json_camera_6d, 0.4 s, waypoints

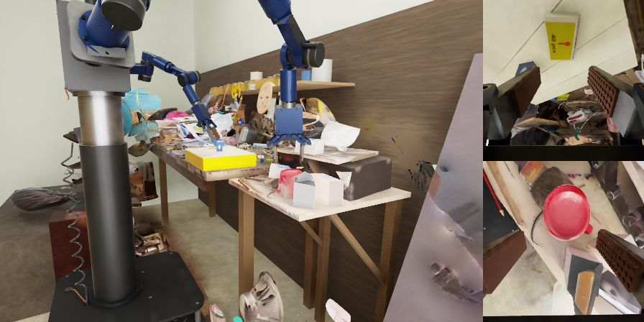R 154 -3 942, 8 89 45, 99 -4 -10, 74. L -129 -116 1429, 49 87 2, 27 -17 95, 54. Camera 261, 0 -98 -18
{"right": {"position": [0.154, -0.003, 0.942], "rotation": [0.072, -0.453, 0.888, 0.994, -0.036, -0.099], "gripper": 0.074}, "left": {"position": [-0.129, -0.116, 1.429], "rotation": [-0.826, 0.464, 0.319, 0.270, -0.171, 0.947], "gripper": 0.054}}

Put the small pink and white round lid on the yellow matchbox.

{"right": {"position": [0.154, -0.003, 0.942], "rotation": [0.073, -0.453, 0.888, 0.994, -0.036, -0.100], "gripper": 0.075}, "left": {"position": [-0.128, -0.179, 1.418], "rotation": [-0.825, 0.466, 0.320, 0.270, -0.173, 0.947], "gripper": 0.056}}
